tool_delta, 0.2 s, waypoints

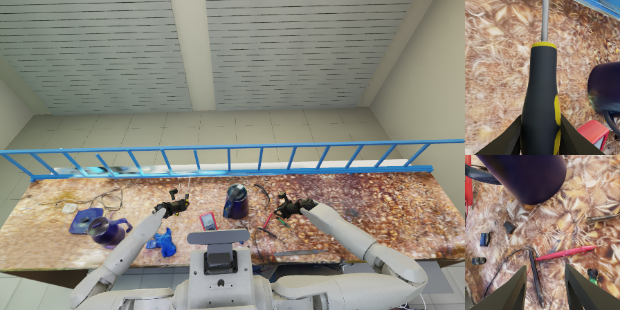R 243 1180 529, -64 74 23, 63 33 70, 34. L -301 1193 582, 40 74 55, 88 -47 -2, 30. Camera 1352, -1 78 63, 100 2 0

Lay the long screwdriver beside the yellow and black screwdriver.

R481511503495495497499 L502479524511499501470
